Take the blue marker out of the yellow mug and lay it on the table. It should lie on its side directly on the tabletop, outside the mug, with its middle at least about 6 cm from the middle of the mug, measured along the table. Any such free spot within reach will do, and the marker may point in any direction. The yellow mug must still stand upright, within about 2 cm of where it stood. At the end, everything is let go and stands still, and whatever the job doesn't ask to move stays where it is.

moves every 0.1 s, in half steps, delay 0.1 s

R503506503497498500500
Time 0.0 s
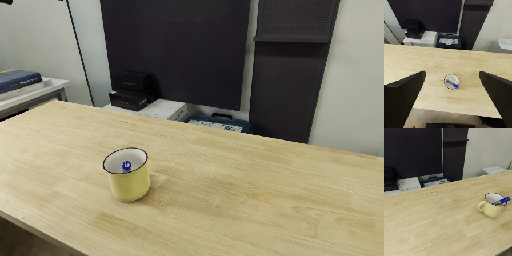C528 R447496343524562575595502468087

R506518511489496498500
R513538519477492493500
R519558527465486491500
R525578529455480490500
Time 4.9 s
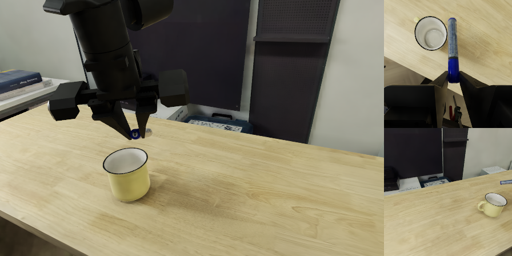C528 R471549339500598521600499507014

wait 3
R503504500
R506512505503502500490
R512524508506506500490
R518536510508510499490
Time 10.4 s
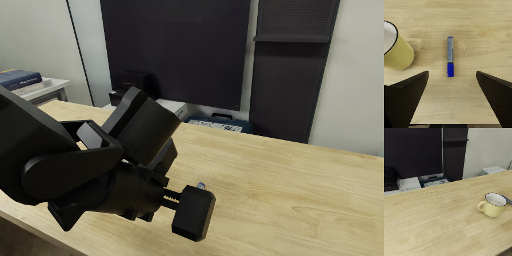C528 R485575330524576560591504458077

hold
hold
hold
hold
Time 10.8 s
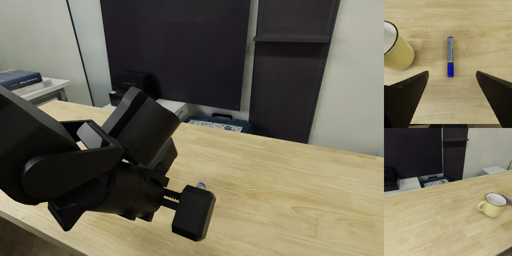C528 R485575330524576560591504458077

done
